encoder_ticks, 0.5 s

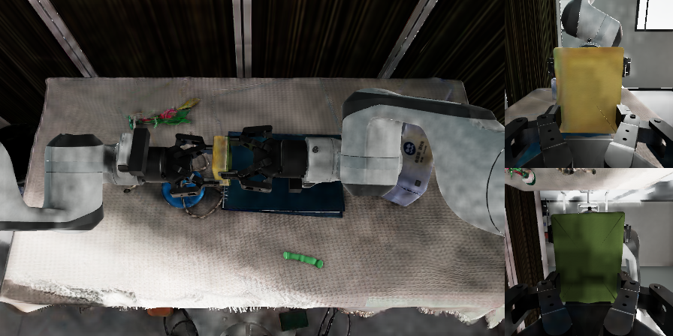R joints -30 32 40 -128 83 109 -18, 473 77 206, -7 100 0, -100 -7 0, 58. L joints 41 32 -28 -132 -74 99 113, 472 100 160, 8 -100 0, -100 -8 0, 58. Camera 201 4 851, 37 3 -93, 9 -100 1
1712,2408,2508,590,2995,3287,1848,58,2513,2408,1731,548,1210,3176,3331,58

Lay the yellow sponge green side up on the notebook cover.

1712,2408,2507,589,2995,3287,1848,18,2513,2408,1730,547,1210,3176,3331,85
